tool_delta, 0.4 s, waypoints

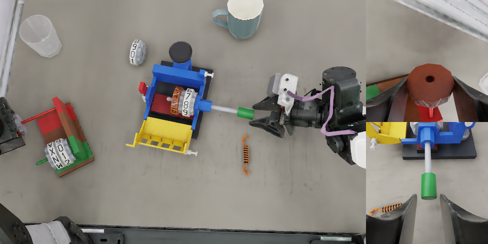R 102 805 277, -91 33 24, 25 0 97, 36. L -459 820 266, -33 93 18, -39 -30 87, 63. Camera 891, -7 95 31, 100 7 0

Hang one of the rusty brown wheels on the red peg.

R500500500500500500501 L495497497501497500489
